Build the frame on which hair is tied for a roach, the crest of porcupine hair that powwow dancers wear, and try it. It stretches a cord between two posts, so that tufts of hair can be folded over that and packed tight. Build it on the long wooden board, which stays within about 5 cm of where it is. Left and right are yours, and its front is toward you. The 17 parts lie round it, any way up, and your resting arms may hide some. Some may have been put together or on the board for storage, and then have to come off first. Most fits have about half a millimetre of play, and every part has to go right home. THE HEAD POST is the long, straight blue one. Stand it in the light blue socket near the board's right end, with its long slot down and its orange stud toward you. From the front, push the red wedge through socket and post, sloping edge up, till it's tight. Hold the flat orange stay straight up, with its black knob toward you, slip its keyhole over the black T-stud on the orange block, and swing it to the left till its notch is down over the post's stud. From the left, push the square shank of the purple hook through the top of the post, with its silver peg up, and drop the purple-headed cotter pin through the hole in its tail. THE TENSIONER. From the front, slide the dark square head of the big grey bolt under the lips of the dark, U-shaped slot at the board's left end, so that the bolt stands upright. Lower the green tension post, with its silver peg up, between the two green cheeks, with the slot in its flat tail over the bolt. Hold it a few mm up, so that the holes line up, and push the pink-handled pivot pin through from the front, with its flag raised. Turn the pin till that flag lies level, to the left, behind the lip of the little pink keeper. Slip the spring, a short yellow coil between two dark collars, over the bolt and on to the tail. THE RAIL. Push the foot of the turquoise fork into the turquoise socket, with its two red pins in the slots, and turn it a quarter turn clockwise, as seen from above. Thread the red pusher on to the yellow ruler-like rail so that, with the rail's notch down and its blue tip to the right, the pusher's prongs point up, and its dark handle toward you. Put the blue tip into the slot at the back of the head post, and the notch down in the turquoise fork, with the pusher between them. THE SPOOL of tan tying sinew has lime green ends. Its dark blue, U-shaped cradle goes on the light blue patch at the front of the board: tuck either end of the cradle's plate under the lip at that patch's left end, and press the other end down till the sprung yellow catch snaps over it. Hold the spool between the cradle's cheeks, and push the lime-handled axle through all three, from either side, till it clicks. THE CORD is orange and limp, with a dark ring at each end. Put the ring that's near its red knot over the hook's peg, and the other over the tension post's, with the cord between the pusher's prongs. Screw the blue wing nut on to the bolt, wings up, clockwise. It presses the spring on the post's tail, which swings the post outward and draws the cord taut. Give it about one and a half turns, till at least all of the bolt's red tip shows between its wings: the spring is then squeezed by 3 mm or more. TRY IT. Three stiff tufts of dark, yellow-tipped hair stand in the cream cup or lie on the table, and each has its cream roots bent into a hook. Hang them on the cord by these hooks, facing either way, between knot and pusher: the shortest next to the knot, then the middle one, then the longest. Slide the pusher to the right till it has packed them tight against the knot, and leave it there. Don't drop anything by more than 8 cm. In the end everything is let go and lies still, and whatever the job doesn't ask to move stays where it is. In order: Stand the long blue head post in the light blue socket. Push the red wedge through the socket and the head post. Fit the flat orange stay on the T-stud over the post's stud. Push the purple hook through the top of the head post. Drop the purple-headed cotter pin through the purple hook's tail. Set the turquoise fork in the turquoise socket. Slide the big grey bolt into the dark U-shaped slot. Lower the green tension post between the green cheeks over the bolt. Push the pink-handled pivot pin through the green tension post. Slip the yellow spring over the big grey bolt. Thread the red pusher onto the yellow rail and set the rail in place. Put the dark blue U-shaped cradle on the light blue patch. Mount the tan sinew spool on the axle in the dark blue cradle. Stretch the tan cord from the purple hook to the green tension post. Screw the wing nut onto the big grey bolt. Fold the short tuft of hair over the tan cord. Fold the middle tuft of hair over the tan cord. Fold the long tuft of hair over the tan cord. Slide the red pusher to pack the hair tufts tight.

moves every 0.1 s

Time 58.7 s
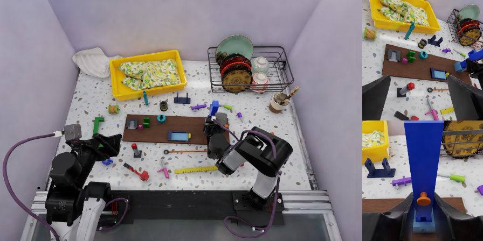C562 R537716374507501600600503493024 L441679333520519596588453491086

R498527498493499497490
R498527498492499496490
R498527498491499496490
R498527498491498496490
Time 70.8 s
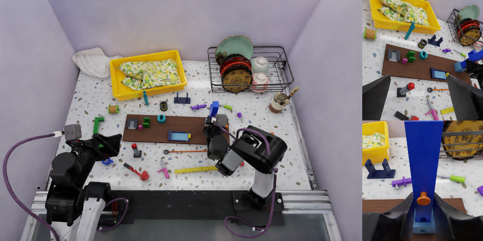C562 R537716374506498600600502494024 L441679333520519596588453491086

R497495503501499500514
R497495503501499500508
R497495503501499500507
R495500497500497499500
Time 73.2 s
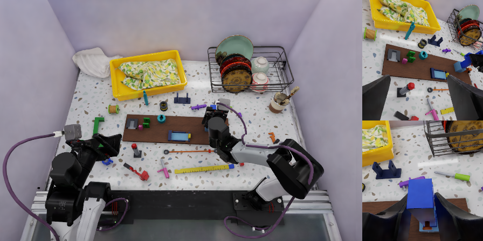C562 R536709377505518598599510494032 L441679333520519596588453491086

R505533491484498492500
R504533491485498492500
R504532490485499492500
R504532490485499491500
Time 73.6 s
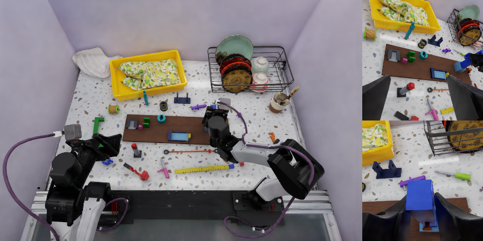C562 R536709378504520598599511493032 L441679333520519596588453491086

R505531490486499491500
R506531490487499490500
R506530489488499490500
R506529489488498490500
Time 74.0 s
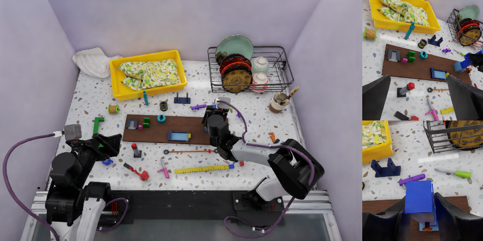C562 R536711378504523597599511493032 L441679333520519596588453491086

R506527490489499491500
R506523491491499491500
R507517493494500493500
R507510495497501495500
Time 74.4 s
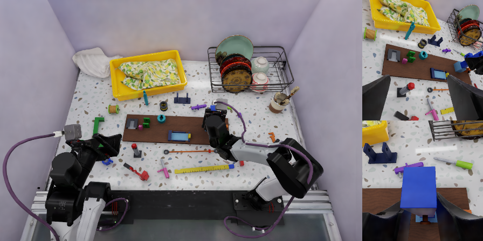C562 R536717376503531595600505496032 L441679333520519596588453491086

R506503497499502497500
R506500499501502498500
R505499500501502498500
R504497500
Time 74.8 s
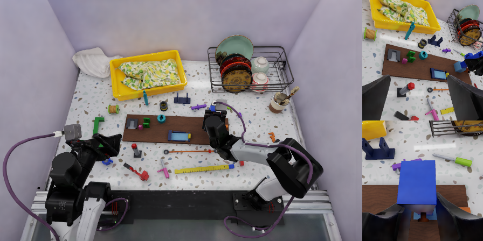C562 R536718375503533594600504496032 L441679333520519596588453491086

R504497501
R503497501
R502497501
R501497501
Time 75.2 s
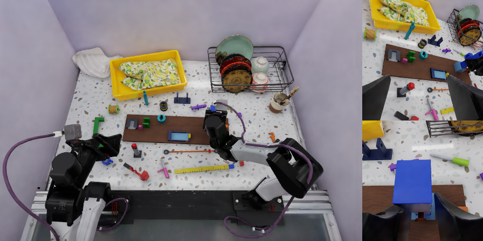C562 R537718375505533594600503494032 L441679333520519596588453491086

R500497501
R499497501
R499497501
R499497501
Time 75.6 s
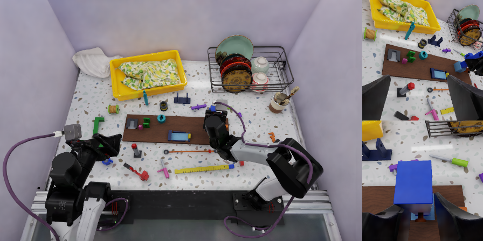C562 R537718375505532595600502494032 L441679333520519596588453491086

R499498500
R499498500
hold
R498497501
R497495503501499500500
R497495503501499500516
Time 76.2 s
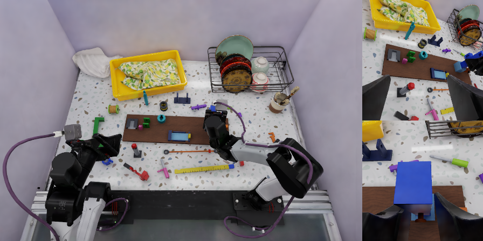C562 R537717375505532595600502494033 L441679333520519596588453491086

R497495503501499501516
R497496503501499501512
R497496503
R497496502
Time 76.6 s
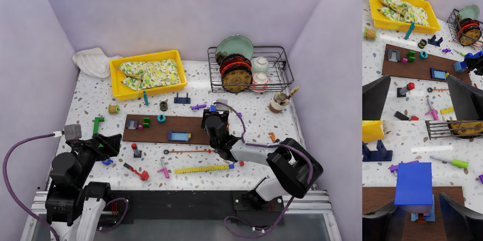C562 R537717375505531595600502494047 L441679333520519596588453491086

R497497502
R500498493500501500500
R502498485499502499500
R503499483
R504500481
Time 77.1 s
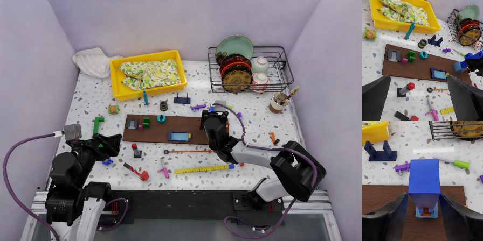C562 R535715373503530595600502496047 L441679333520519596588453491086

R506504482498502499500
R506507482497502499500
R505506483
R505505486498502500500
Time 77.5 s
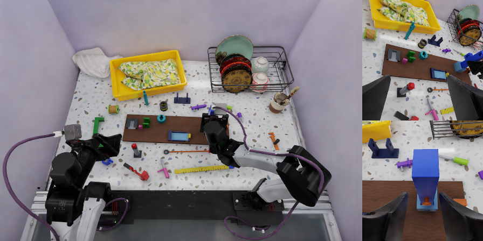C562 R535713369502529596600503497047 L441679333520519596588453491086

R505505486
R505506486
R505506487498501499500
R505507490
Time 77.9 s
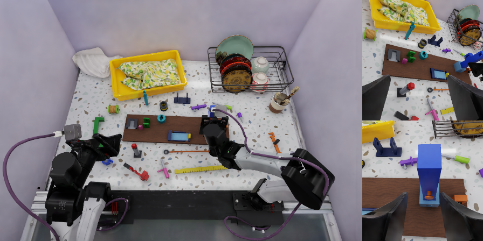C562 R534712366501528596600503498047 L441679333520519596588453491086

R507509492498502499500
R507509494497503499500
R506509495497502499500
R506508496497502499500
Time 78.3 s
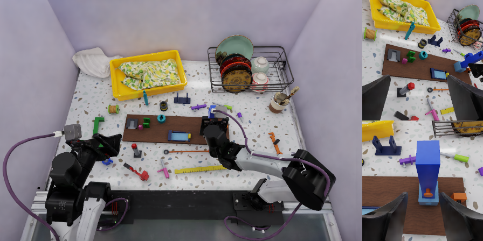C562 R534712366502529596600503498047 L441679333520519596588453491086

R506507496498502499500
R505507496
R504505497
R502503498
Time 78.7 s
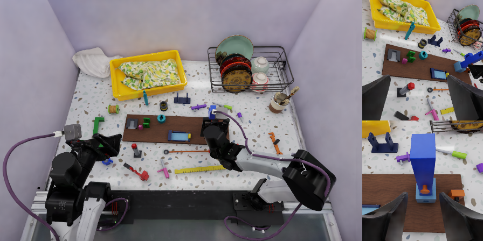C562 R535714365503530595600502496047 L441679333520519596588453491086

hold
hold
hold
hold
R501501497498500499500
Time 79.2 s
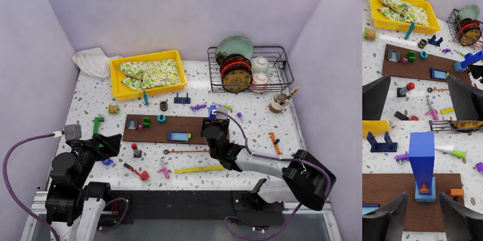C562 R536714364504531595600502496047 L441679333520519596588453491086

R502501493495500498500
R502499490494500497500
R501496489494499497500
R501491488494499498500
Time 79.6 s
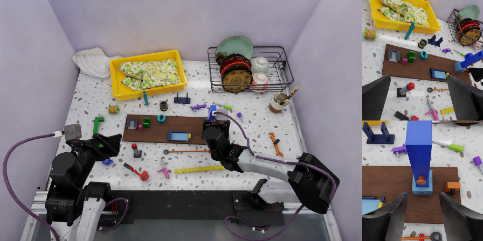C562 R537715361504535593600499496047 L441679333520519596588453491086

R502490487493500498500
R506489482491499497500
R509490478489499495500
R517491470486497494500
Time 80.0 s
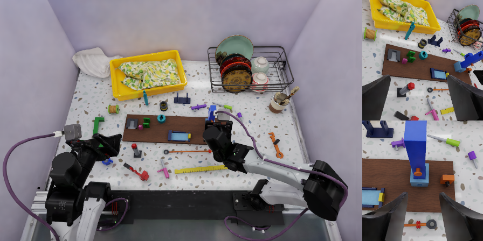C562 R538711357504540591600498497047 L441679333520519596588453491086

R522492464484496493500
R519496469486496494500
R521499467484494495500
R524503465482493495500
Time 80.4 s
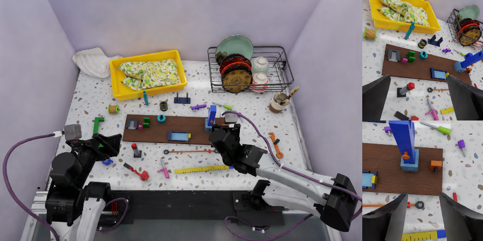C562 R545708347503550586600493501047 L441679333520519596588453491086

R523503466482492496500
R525504464480490498495
R526509463477488499495
R520511471480490498495
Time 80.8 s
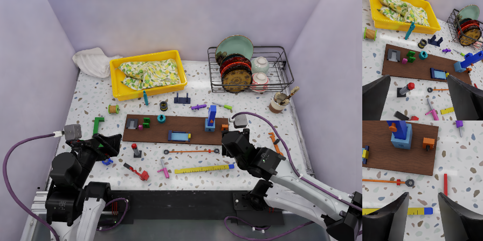C562 R553708338497563578600495508043 L441679333520519596588453491086

R516516473480488499495
R512522476479486500495
R515530479479490502500
R518538480479493501500
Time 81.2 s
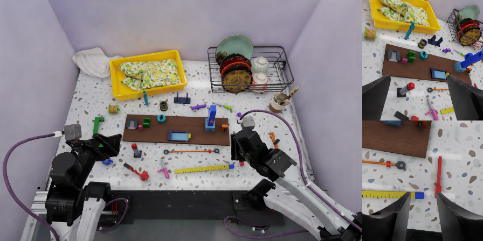C562 R559714332494574567599499511038 L441679333520519596588453491086

R515539480481494501500
R511534482484496501500
R508526485488498501500
R506521487491499500500
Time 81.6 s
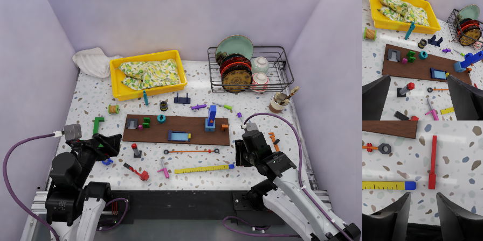C562 R564723328494582557600501509038 L441679333520519596588453491086

R506517489493500500500
R506514492494500500500
R505511493495501500500
R504510494495500500500
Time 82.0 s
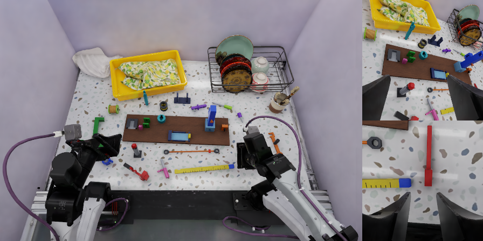C562 R567727325496584553600501506038 L441679333520519596588453491086

R504510494495500500500
R504510494495500500500
R505510494495500500500
R502507495496499500500
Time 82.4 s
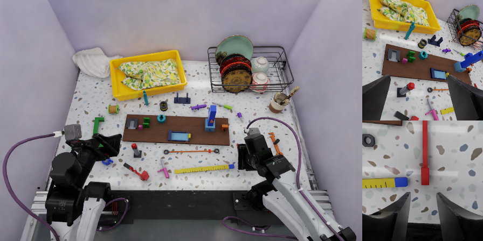C562 R568729324498585552600500504038 L441679333520519596588453491086

R501505496496499500500
R499503497497498500500
R499503497497498500500
R499502498497498500500
R500503498497498500500
R499502498497498500500
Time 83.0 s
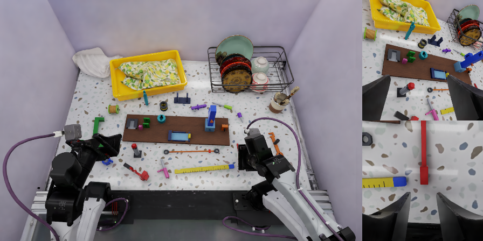C562 R568730324498586550600500504038 L441679333520519596588453491086

R499502498
hold
hold
hold
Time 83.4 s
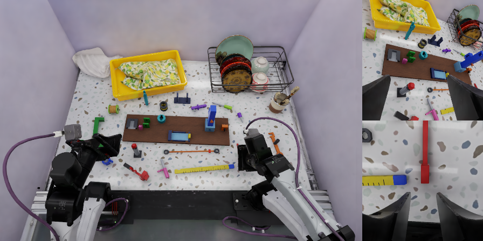C562 R568730323497587549600500505038 L441679333520519596588453491086

hold
R498505509502500500500
R497510516504500501500
R496511519505500501500
R497513519505500501500
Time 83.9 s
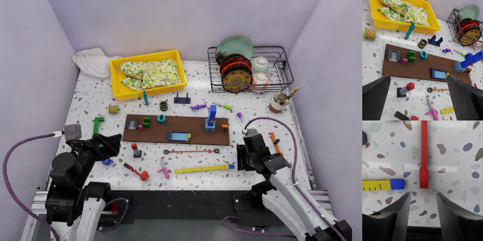C562 R568734325498588548600499505038 L441679333520519596588453491086

R496510519505499501500
R496510517505499501500
R496507514504499501500
R497505511504500501500
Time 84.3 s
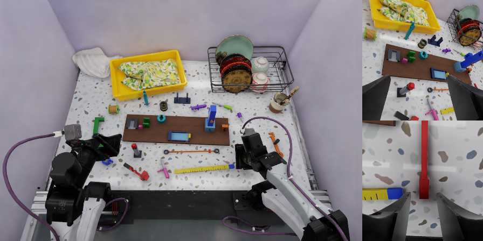C562 R568738327498588547600499506038 L441679333520519596588453491086

R498504509503500501500
R499506506
R500508504501501500500
R500509503500501500500
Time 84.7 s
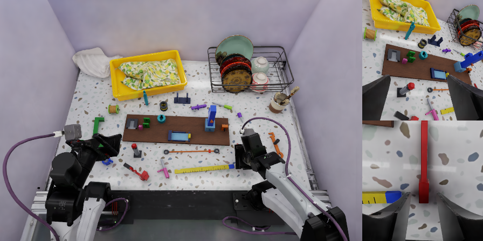C562 R568740327499589546600498506038 L441679333520519596588453491086

R500505504
R499502505
R499501505
R499501504
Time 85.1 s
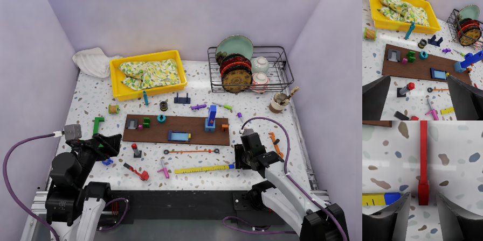C562 R569741327499589545600498505038 L441679333520519596588453491086

R499501504
R499501504
R499501503
R500501502
